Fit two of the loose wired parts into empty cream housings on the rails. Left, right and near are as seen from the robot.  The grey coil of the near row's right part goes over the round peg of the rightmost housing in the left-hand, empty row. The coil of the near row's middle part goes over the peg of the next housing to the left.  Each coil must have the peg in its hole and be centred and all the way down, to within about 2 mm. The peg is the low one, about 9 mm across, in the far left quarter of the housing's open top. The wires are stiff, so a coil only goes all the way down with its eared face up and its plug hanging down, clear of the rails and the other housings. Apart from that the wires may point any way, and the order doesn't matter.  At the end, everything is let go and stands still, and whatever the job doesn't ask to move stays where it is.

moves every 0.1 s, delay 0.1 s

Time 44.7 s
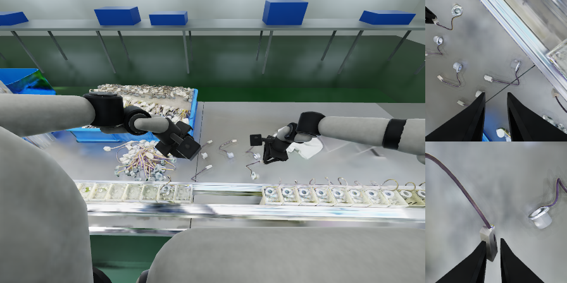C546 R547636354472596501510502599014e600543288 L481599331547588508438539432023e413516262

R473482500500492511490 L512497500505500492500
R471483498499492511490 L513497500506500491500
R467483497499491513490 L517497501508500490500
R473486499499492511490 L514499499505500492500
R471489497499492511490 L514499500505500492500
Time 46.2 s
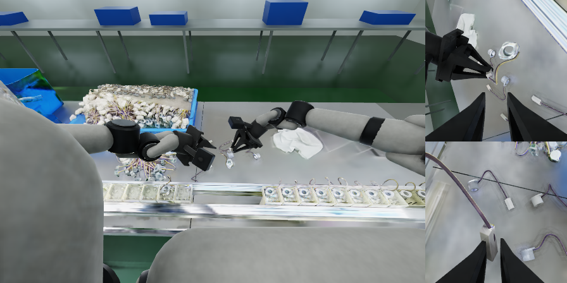C546 R513617353435574483476501597014e596550292 L496599336572563531458574447023e412524265

R492495499499498503490 L502499499
R491494499499498503490 L502499499
R491494499500498503490
R492495498500498503490
R495496499
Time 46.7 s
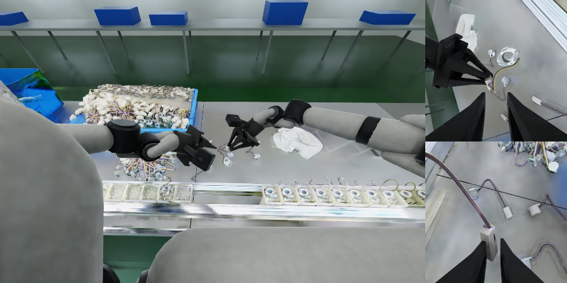C546 R510616353433572482474500596014e595551293 L497599335572563530458574447023e412524265

R497498499
R498499499
R498498499
R498498499
R499498499
hold
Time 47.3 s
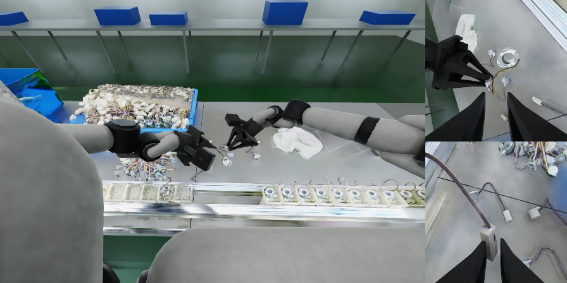C546 R509615353432571481473500596014e595551293 L497599335572563530458574447023e412524265

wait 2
L504503502
L508506504
L510507504501501500500
L507507504
L505505504
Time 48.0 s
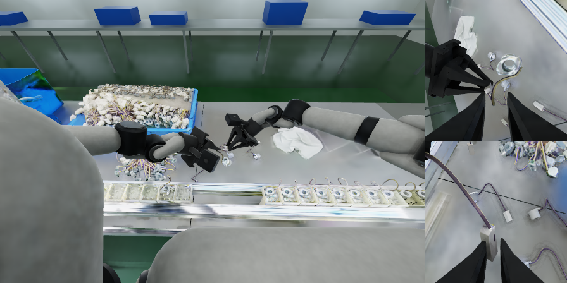C546 R509615353432571481473500596014e595551293 L500601336572563530458574447023e412526268

L505504504
L504504504
L504503504
L503502504
L501500504501500500477
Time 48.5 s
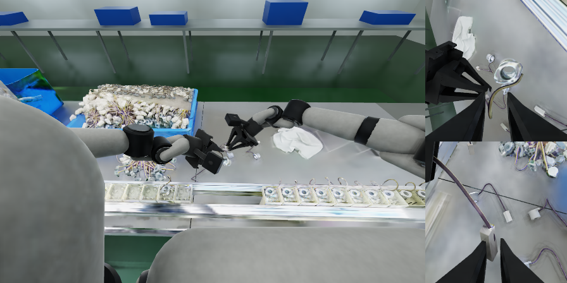C546 R509615353432571481473500596014e595551293 L503604337572563529458573447023e413528271

L500499504501500500477
L499499503501500500489
L499499502500500500496
L498499502
L498499502
L498499502
L498499502
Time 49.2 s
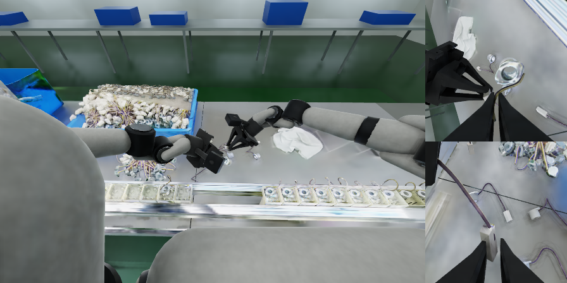C546 R509615353432571481473500596014e595551293 L503604337572562529457574448004e413529271

L498499501
hold
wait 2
R500500500500500500520
R499500500500500500520
R500500500500500500517
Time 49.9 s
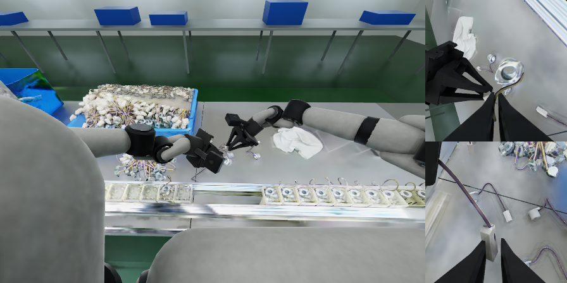C546 R509615353432571481473500596023e595551293 L503604338572563529457574448004e413529271

L502499498
L502499498
L502499498
L501499499
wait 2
R506493502 L492501494498503505496
R513487503 L483502490496505511496
R520482505 L478501488494506515496
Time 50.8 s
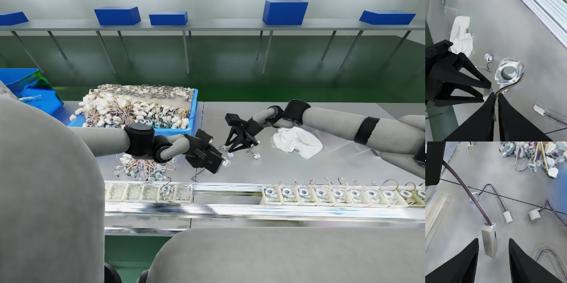C546 R510614353432570480473500596032e595551293 L501605336570566527453571447004e413528271

R524480506 L478498490494507516496
R523479505 L481497489494508516496
R523480504 L480498491494507516496
R524481504 L480498492494507515496
R524482504 L480498492494507516496
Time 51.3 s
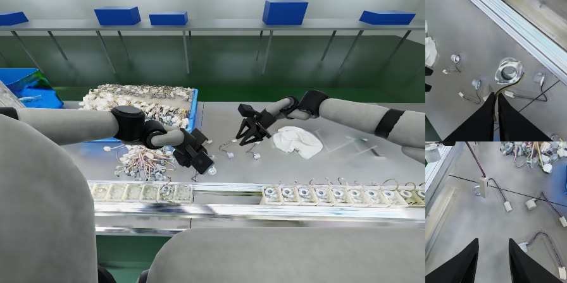C546 R520607355432570480473500596032e599546290 L491605331552585510430549448004e414521268

R523482504 L480498492495508516496
R523482504 L481497492495508516496
R516488503 L481499491494508516496
R508494502 L482499490494508516496
R502498500 L484502490495507514496
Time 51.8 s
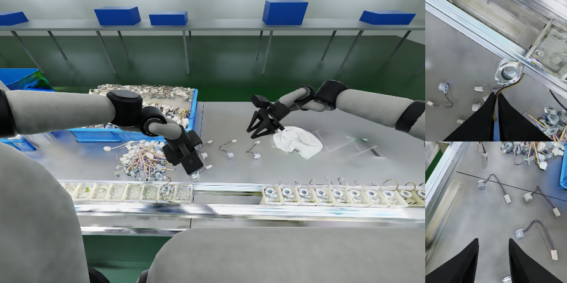C546 R528600356432570481473500596032e602542287 L480606326526596496414521453004e415518268

R502498500 L487503491496505511496
R502498500 L488505491496505509496
R502498500 L491503494497504506496
R502498501 L494503496499502504496
L496504495
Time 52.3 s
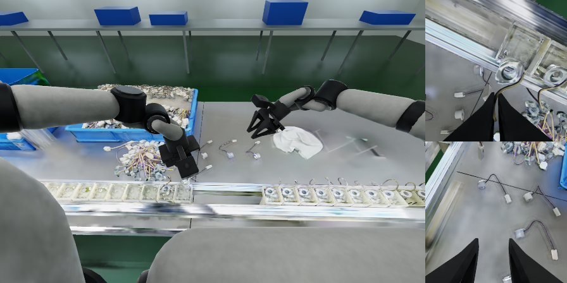C546 R528600356432570481473500596032e602542287 L475607322511599488409506459004e416517270

L496505495
L496505496500501502496
L496505495
L497504496
L498502498
